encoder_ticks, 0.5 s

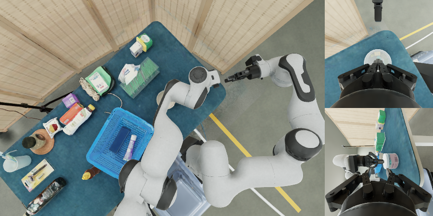R joints 57 -78 -119 -87 -2 77 -75, 255 -659 128, 39 91 -15, -7 -13 -99, 50. L joints -58 63 -13 -55 -2 128 7, 312 -524 90, -13 -28 -95, -92 40 1, 1. Camera 288 -201 1016, 8 -6 -99, -62 -79 0
2692,1160,699,1059,2023,2921,1194,50,1389,2765,1895,1427,2021,3505,2125,1

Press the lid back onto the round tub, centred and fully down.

2693,1159,699,1056,2024,2921,1194,50,1384,2748,1905,1440,2032,3463,2118,42
